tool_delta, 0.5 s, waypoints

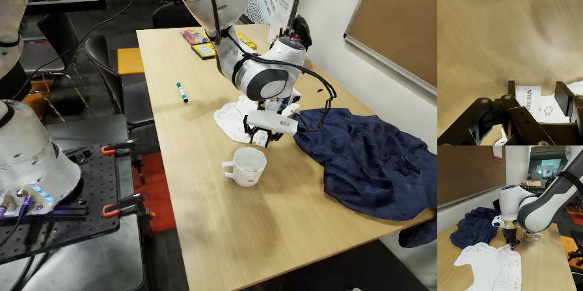R 176 562 561, -3 100 2, -97 -4 26, 49. Camera 581, 5 72 69, 100 -6 0

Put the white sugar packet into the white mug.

R498491507503501498501
